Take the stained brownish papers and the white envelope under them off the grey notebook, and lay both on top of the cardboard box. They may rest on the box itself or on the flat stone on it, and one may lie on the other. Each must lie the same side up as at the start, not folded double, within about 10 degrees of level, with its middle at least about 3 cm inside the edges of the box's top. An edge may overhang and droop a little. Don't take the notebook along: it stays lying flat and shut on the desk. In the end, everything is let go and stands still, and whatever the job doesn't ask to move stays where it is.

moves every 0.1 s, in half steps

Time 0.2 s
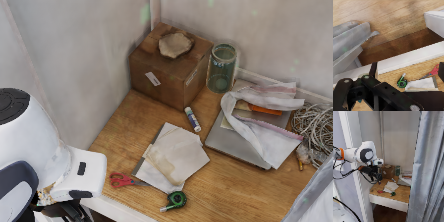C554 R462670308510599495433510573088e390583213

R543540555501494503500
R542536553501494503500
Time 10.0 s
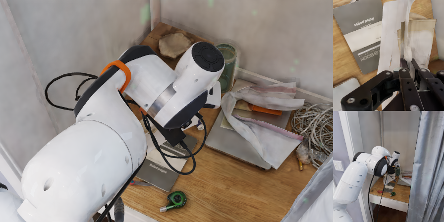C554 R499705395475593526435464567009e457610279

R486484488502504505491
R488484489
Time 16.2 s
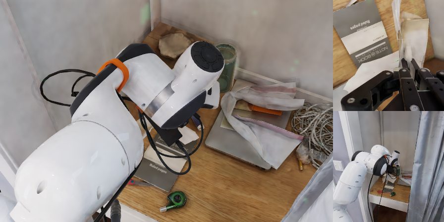C554 R498701395475592529439462569009e455607277

R485420549517540502491
R479406555520548504491
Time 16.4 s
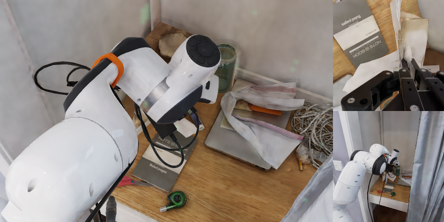C554 R498695400478591535445459573009e454606277

R477402554519552506491
R474404547519554506491
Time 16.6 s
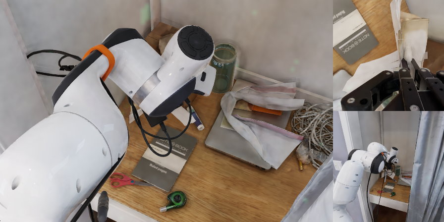C554 R496687406481589542454454576009e451603277

R478408545519554506491
R480414544519554506491
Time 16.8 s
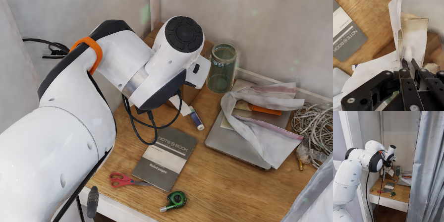C554 R495680410486586549464450579009e449601276

R489428544520554509491
R496440548522552510491
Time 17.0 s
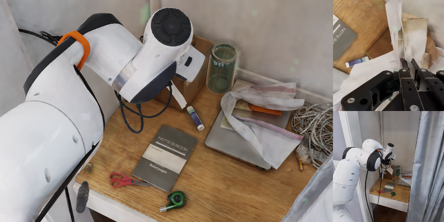C554 R494674415491584554474445580009e446600276

R508458552526550512491
R517470557528548511491
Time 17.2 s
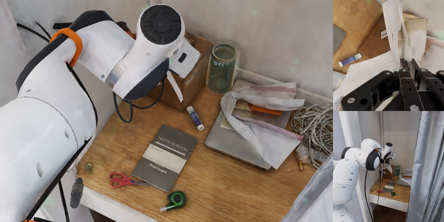C554 R495669420496580560484440578009e445600277

R525480562532548513491
R529486568531548515491
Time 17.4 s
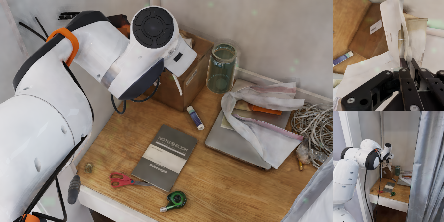C554 R496667424502575566493434575009e444600279

R532494575533546516491
R535492581533546514491
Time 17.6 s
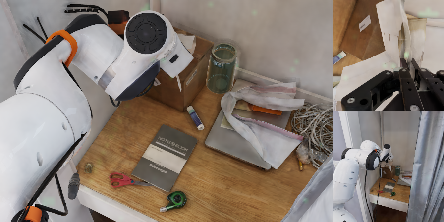C554 R498666429507570571503429570009e444602281

R541494591533542514491
R547498597534538512491
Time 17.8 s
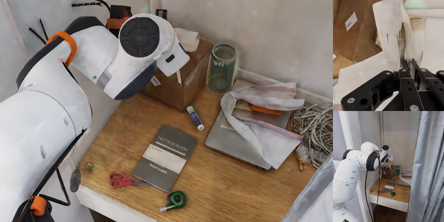C554 R500665435513565575510424564009e443606285

R540502577526528510491
R546510578526524507491
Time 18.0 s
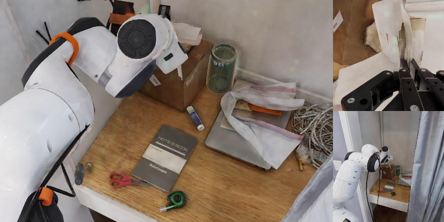C554 R502666440516561577515421559009e444610289

R550512575526522507491
R550510575526520507491
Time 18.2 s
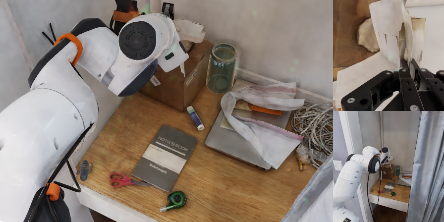C554 R505666445519558579517419555009e444615293

R547512572524518506491
R543512563522516505491
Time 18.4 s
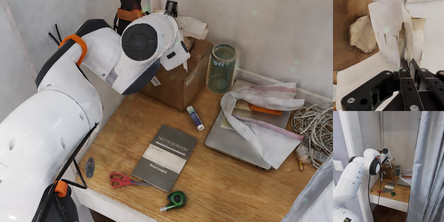C554 R507667449521555581519417552009e445620296

R539508553520514504491
R535506544518514505491
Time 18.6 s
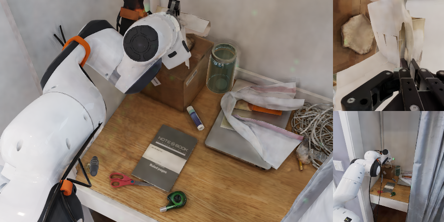C554 R509668452523553582520415549009e445625299

R533504536516512504491
R528502529513512505491
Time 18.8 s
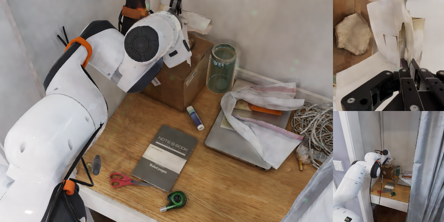C554 R510668455524551583521414547009e445629301

R527504526513510505491
R526506523513510505491
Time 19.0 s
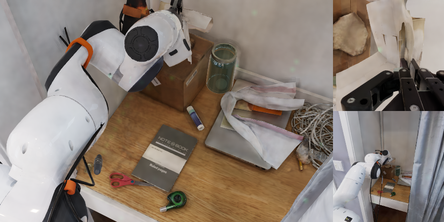C554 R510668456525549584521413545009e445632302

R527508522511510504491
R526510519511510506491
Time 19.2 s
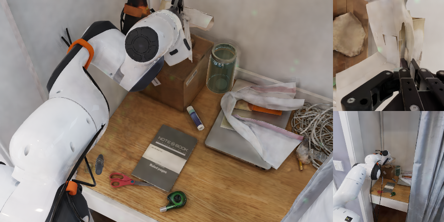C554 R511668458526548584521412543009e445635303

R523508513509508505491
R518508508506506506491
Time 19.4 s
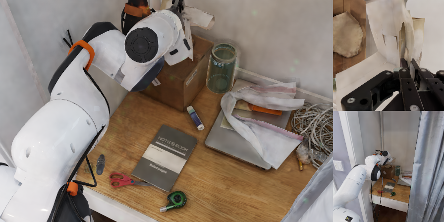C554 R512668459526547585521412542009e445638304

R517508502506506506491
R517506498503506506491
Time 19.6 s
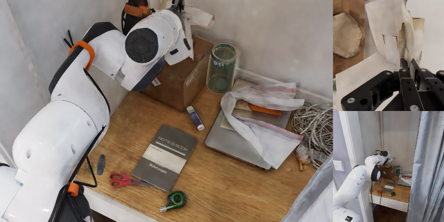C554 R512668459526546585521411541009e445639304

R517508498503506506491
R515508497503506506491
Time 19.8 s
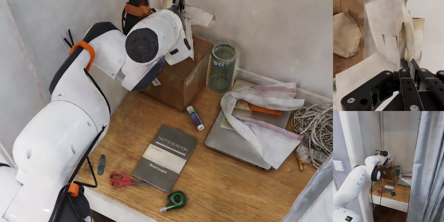C554 R512668459527546585522411541009e445639304

R513510498503504506491
R510508499
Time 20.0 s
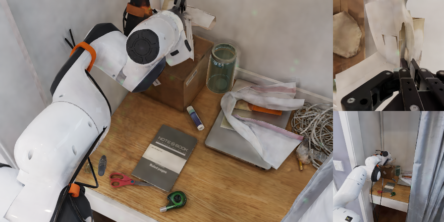C554 R513669459527546585524412540009e445640304

R508504498
R505500498
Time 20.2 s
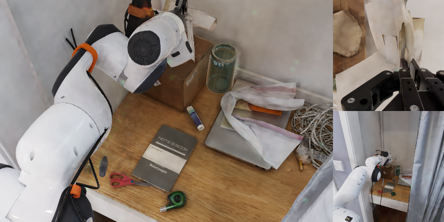C554 R514669459527546585525412540009e445641304

hold
R497496501
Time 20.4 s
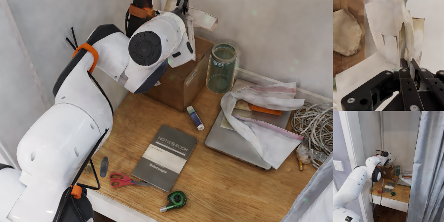C554 R514669459528546585525412539009e445641304

R495498502
R496498500
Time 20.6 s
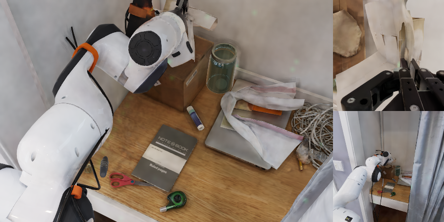C554 R514669459527545585525412539009e446641304

hold
hold
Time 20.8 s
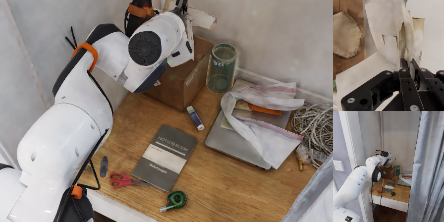C554 R514669459527545585526412539009e446641304

hold
hold
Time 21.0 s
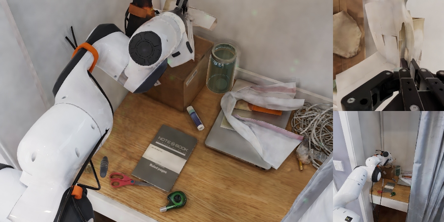C554 R514669459527545585526412539009e446641304

hold
hold
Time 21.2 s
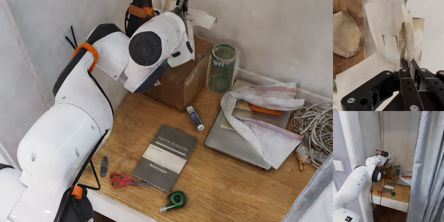C554 R514669459527545585525411539009e446641304

hold
hold
